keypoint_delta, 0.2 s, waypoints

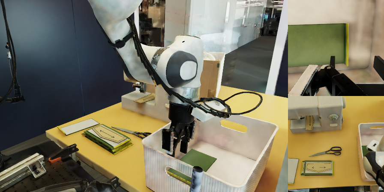R 101 388 560, -6 99 -10, -66 -11 -75, 67. Camera 493, 0 33 94, 100 0 0

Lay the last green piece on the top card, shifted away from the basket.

R506522501496499504496500504
